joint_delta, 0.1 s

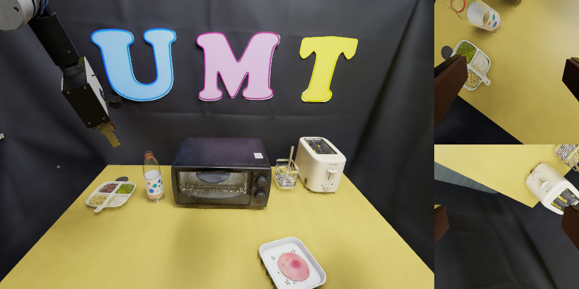R joints 83 56 -36 -101 125 87 -75, 419 -438 428, 53 -11 -84, 71 59 37, 74. L joints -27 76 -23 -83 -96 111 -10, 592 260 376, 34 -8 -94, -85 -45 -27, 61. Torso joints 440. Base. Camera 122 2 582, 89 0 -45, 0 -100 0

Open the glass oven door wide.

R430556491524506460551500 L517542514521523464537495 B500500500
